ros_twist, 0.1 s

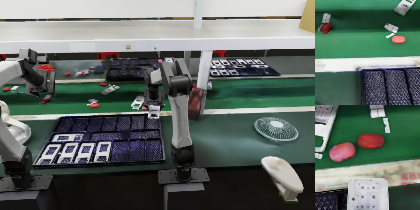R 427 -214 68, 59 -7 -81, -11 -99 0, 56. L 338 302 217, 74 -3 -67, -3 -100 1, 73. Camera -635 -169 677, 88 -5 -48, -6 -100 0

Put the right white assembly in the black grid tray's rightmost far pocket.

right_twist: {linear: {x: -0.029, y: 0.022, z: -0.040}, angular: {x: -0.05, y: 0.00, z: 0.14}}
right_gripper: {position: 0.015}
left_twist: {linear: {x: 0.000, y: 0.000, z: 0.000}, angular: {x: 0.00, y: 0.00, z: 0.00}}
left_gripper: {position: 0.073}
